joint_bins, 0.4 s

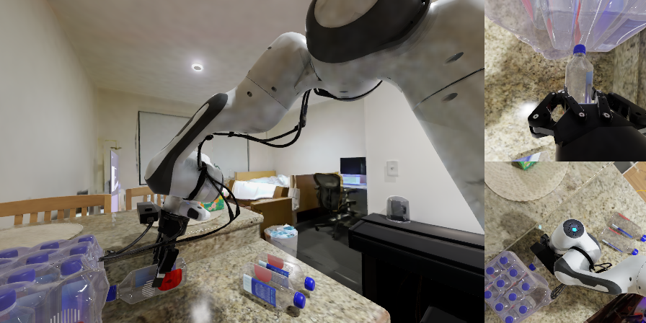R joints -2 19 14 -117 23 142 94, 605 177 71, 5 34 -94, 99 -17 0, 53. Camera 113 328 363, 72 -70 2, -70 -72 -2

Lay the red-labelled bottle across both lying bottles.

129 117 126 132 127 114 133 104
